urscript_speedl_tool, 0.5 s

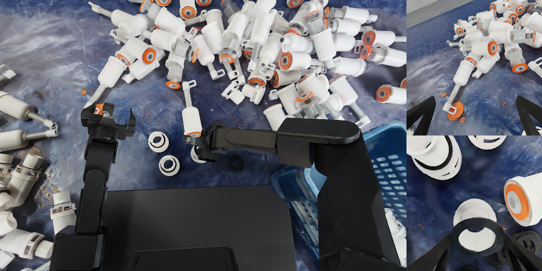R 39 853 179, -32 95 4, 11 0 99, 64. L -246 669 263, -4 39 92, 96 29 -8, 99. Camera 955, 5 96 26, 100 -5 0

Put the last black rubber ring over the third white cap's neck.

speedl(in_tool([0.015, 0.000, 0.009, 0.01, -0.13, -0.01]), a=5) # right
rq_move(100) # right
speedl(in_tool([0.000, 0.000, 0.000, 0.00, 0.00, 0.00]), a=5) # left
rq_move(2) # left
